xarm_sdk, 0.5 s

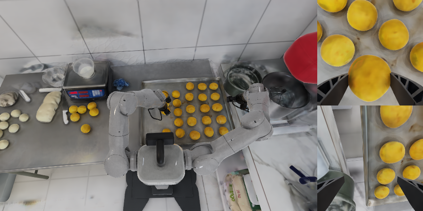R 451 -544 134, 34 14 -93, -1 99 15, 89. L 427 -46 58, 16 -23 -96, -83 -55 0, 70. Camera -164 -6 1200, 49 1 -87, -3 -100 -2
right.set_servo_cartesian([451.5, -543.9, 133.9, 171.0, 19.6, 177.8])
right.set_gripper_position(844)
left.set_servo_cartesian([426.7, -45.6, 58.2, -179.8, -16.1, -56.5])
left.set_gripper_position(662)

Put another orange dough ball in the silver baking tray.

right.set_servo_cartesian([451.3, -544.0, 133.6, 171.0, 19.6, 177.8])
right.set_gripper_position(846)
left.set_servo_cartesian([425.3, -44.7, 28.1, -179.9, -16.0, -56.5])
left.set_gripper_position(637)
